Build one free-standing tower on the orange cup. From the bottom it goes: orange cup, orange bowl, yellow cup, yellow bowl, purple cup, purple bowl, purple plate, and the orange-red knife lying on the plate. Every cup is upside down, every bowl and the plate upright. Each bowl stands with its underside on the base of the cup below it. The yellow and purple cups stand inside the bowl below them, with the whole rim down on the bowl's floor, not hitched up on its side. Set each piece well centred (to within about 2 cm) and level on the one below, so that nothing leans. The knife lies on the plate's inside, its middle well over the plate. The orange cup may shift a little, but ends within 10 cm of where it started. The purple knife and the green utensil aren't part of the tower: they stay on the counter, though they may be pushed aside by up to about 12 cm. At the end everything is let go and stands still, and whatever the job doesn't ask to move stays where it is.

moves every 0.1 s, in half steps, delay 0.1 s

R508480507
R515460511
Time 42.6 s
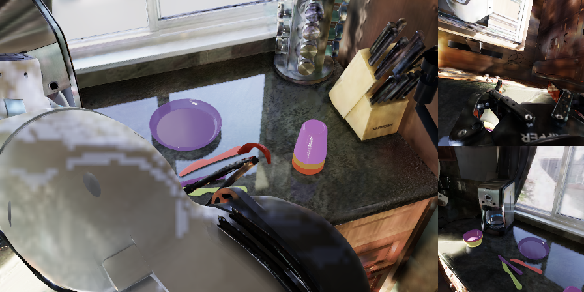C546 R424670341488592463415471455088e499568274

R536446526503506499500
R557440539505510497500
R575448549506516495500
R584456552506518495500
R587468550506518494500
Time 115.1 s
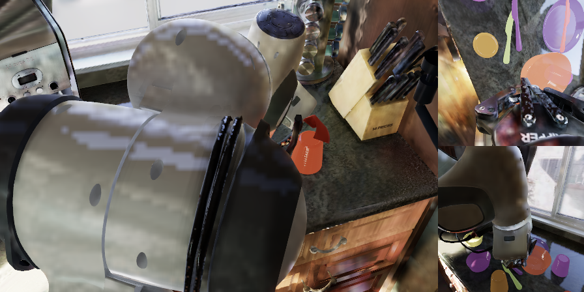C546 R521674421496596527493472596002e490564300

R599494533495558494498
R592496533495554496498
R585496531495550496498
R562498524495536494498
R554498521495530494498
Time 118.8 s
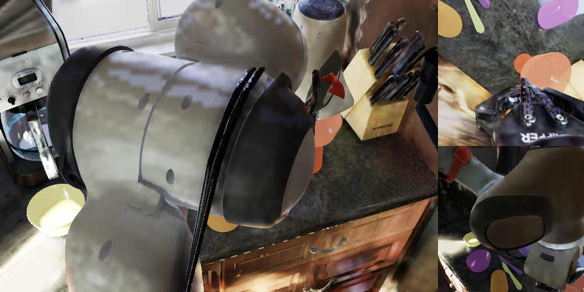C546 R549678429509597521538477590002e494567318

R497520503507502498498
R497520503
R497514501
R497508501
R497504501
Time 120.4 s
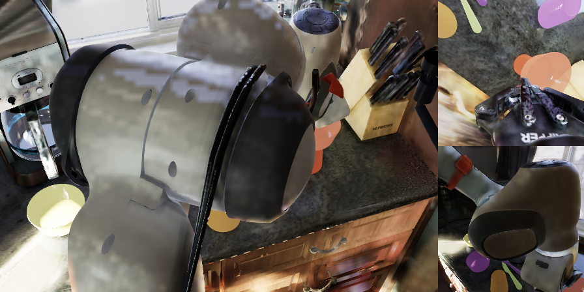C546 R548681430511597524538474589002e494567319

hold
hold
hold
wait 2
R503500499498498499535
R503500499498498499535
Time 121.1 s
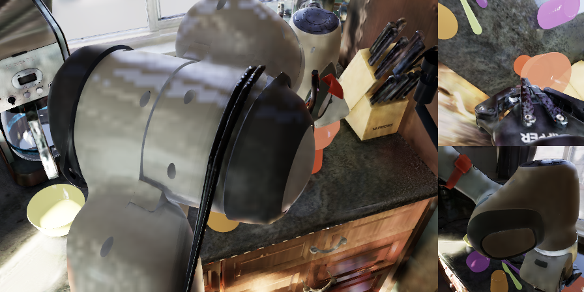C546 R548681430510596524538474589003e494567318

R503500499498498499532
R501500498498498499523
R498480493498498499514
R495460488498498499505
R482444478496484501540
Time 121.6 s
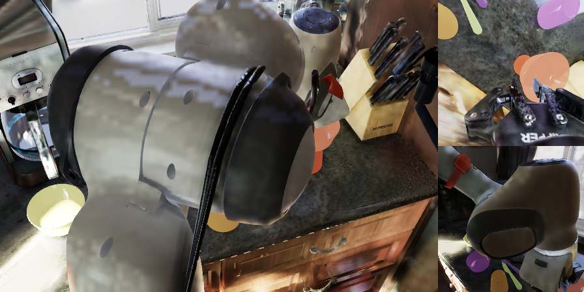C546 R548680429510597524538474589037e494567317

R470436468493468502540
R456446459489456501540
R443462455489450503539
R433482454489448503530
R429498453489448503521
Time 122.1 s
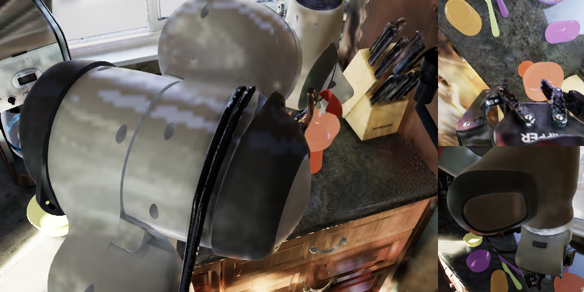C546 R541671424504598520518479596071e492565309

R427508452489446501512
R427512452489446501500
R429514453490446499500
R430516455490448499500
R432518456490448497500
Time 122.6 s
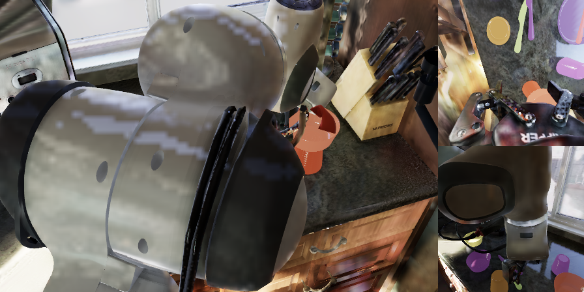C546 R527672416497599513484486598088e490564302

R433518454489446495500
R435522454490446493500
R438524456490446491500
R448524459491450489500
R456526461491454489500
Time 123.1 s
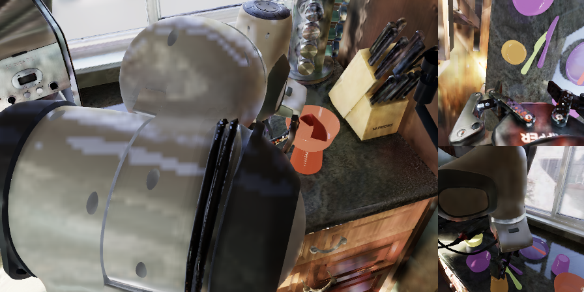C546 R513677409494600506452492587088e489563298

R477516474495468490500
R484516478495472490500
R489516482497474491500
R493512487497478491500
R495514490499480491500
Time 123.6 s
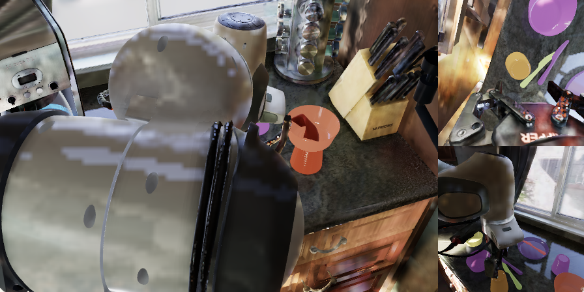C546 R506681404496600501435496576088e489563297

R498514493499480491500
R499514496499484491500
R503514499500488492500
R504516501503492490500
R507516504503494490500
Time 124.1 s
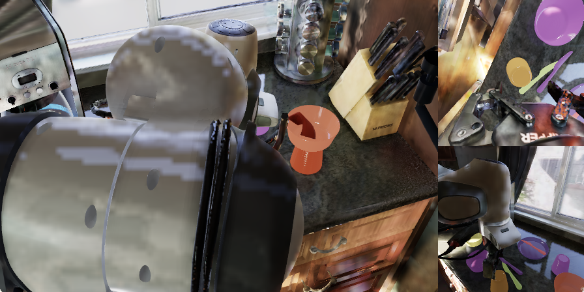C546 R503684402496600499429498570088e489563297

R508518507502496492500
R508518507502496492500
R510514509502496492500
R511512512502498492500
R510508514502498492500
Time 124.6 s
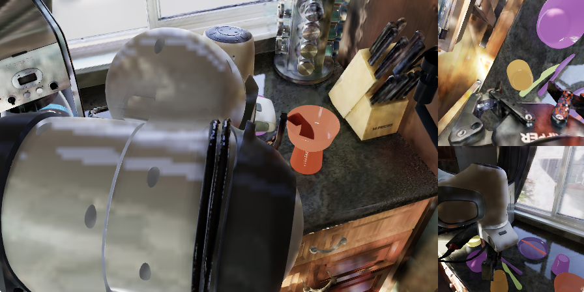C546 R502686400497600498428499569088e489563297

R512508514502498492500
R512508514502498492500
R512508514502498492500
R509506511502498494500
R508504509
R507502504
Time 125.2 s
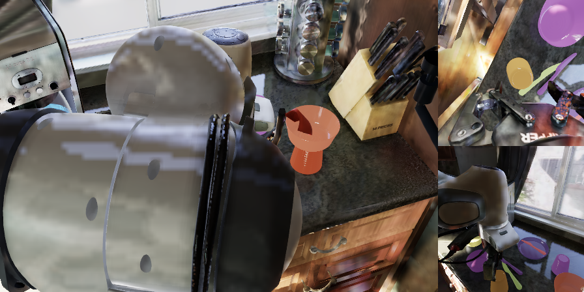C546 R503687402499600499426500568088e488563298

R508498502
R506496502
R501496503
R499496502
hold
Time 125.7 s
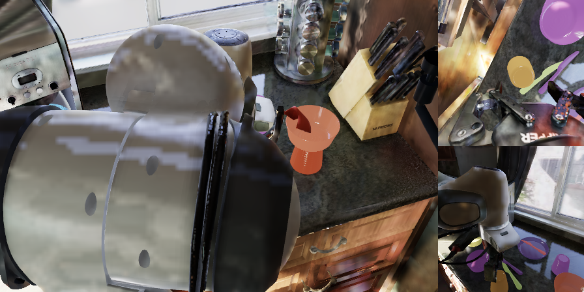C546 R504687402500600500427500568088e488563299

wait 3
R499518497
R499538497
R498550499
R498558499
R498544499
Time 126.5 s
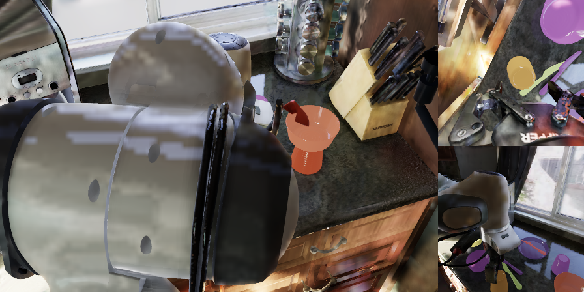C546 R504691402500600499427501568088e488564301

R497538497
R496532499
R497524497
R497524497
R495524496
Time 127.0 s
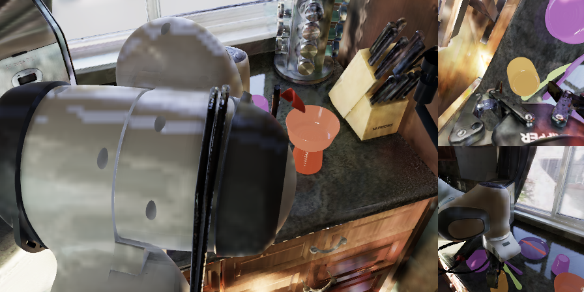C546 R504697403501600499427501568088e488564306

R495520496
R495520496
R495520496
R495520496
R495520496
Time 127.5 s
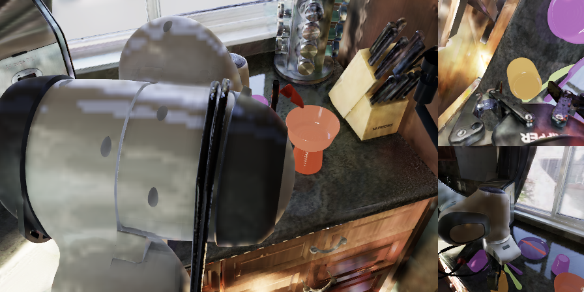C546 R504699403501600499427502568088e489564308

R495516496
R495512496
R495508496
R495506496
R495504496
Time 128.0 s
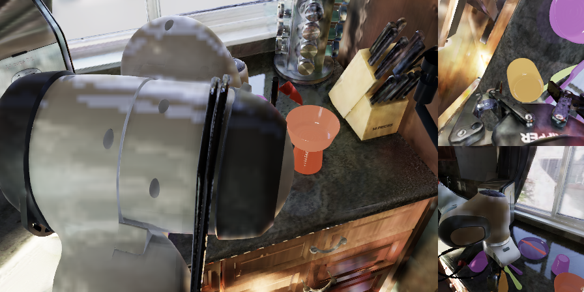C546 R504701403501600499427502568088e489564310

R495502496
R494500498
hold
R498498499502500501460
R500498500502500501460
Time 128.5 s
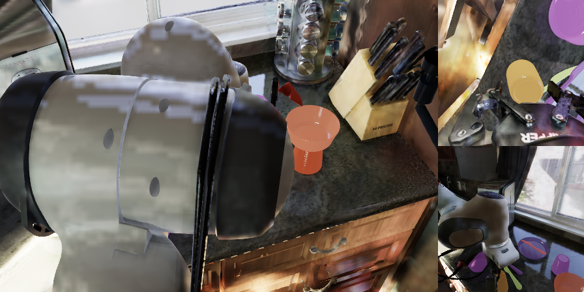C546 R504702402500600499427500568086e489564310

R501498498500500500460
R499498497500500500460
R498498499500500500460
R498498499500500500460
R499498497500500500460
